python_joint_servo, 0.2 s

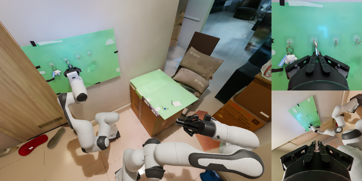R joints -27 14 -8 -63 126 17 18, 314 -291 955, -66 75 -5, -31 -34 -89, 11. L joints 61 -83 18 -133 49 150 -66, -114 493 999, -1 99 17, 100 1 0, 3. Camera -40 -421 1512, 35 60 -72, 86 -50 0
right.servo_j([-0.476, 0.249, -0.141, -1.102, 2.191, 0.296, 0.307])
right.gripper.move(0.011)
left.servo_j([1.066, -1.451, 0.312, -2.326, 0.850, 2.621, -1.147])
left.gripper.move(0.003)

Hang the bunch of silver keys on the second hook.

left.servo_j([1.080, -1.480, 0.317, -2.360, 0.840, 2.629, -1.138])
left.gripper.move(0.000)
